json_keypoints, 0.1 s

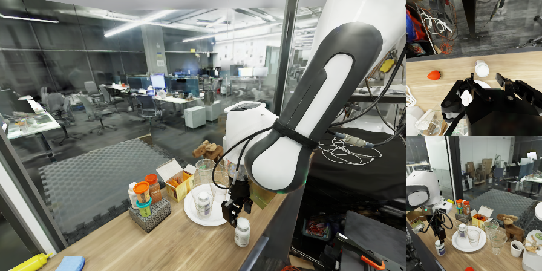R 448 51 104, -2 0 -100, 9 100 -1, 61. Camera 267 383 541, 64 -66 -40, -73 -68 -5
{"arm": {"points": [450.9, 51.8, 224.4, 444.6, 11.2, 104.7, 451.7, 91.3, 104.2]}}

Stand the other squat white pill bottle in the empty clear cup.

{"arm": {"points": [441.8, 47.4, 226.2, 437.9, 7.3, 106.2, 443.5, 87.9, 106.3]}}
